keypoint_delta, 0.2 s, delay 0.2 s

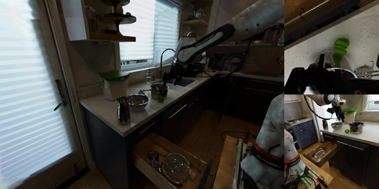R 212 266 837, -17 95 25, -93 -7 -35, 89. Camera 443, 0 38 93, 100 -1 0

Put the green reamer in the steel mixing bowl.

R461557510528487510518503544
